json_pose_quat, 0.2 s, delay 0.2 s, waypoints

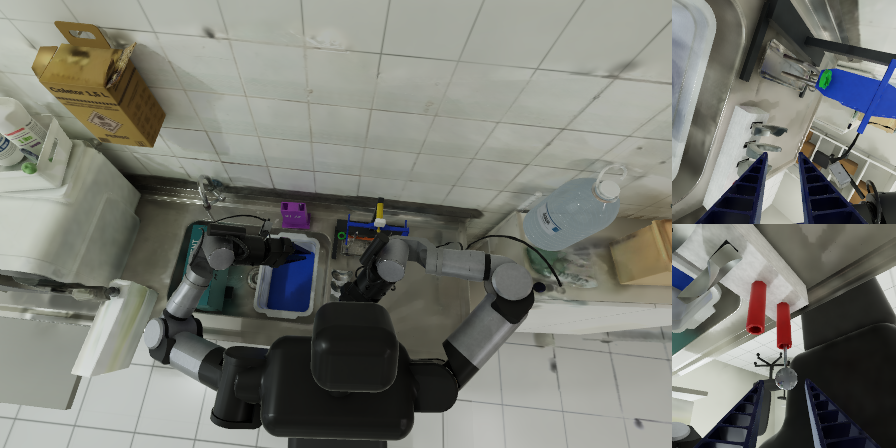R 154 -20 297, -42 38 -82, -67 -74 0, 38. L 350 107 301, 17 -80 -58, 33 -51 80, 29. Camera 53 12 1326, 37 0 -93, 2 -100 1
{"right": {"position": [0.154, -0.020, 0.297], "rotation": [0.108, -0.891, 0.342, 0.279], "gripper": 0.038}, "left": {"position": [0.350, 0.107, 0.301], "rotation": [0.459, 0.869, 0.186, -0.002], "gripper": 0.029}}

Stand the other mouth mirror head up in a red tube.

{"right": {"position": [0.154, -0.020, 0.296], "rotation": [0.107, -0.891, 0.340, 0.280]}, "left": {"position": [0.401, 0.120, 0.333], "rotation": [0.358, 0.903, 0.016, 0.238], "gripper": 0.030}}
